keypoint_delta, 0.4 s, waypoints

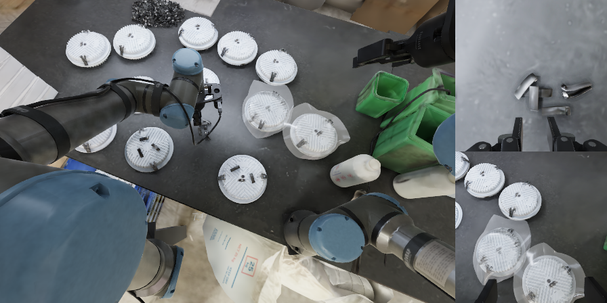R 337 336 325, -4 88 48, 100 1 7, 88. L -91 705 372, 0 100 0, 16 0 -99, 28. Camera 760, 4 95 32, 100 -4 0

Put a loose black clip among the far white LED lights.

L500533499501499495499500504
